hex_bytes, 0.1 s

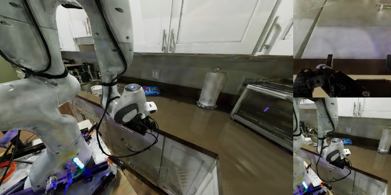R 1 459 458, 16 95 28, -87 0 50, 88. Camera 448, 1 45 89, 100 -1 0

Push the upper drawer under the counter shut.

7F38057357F3866803009
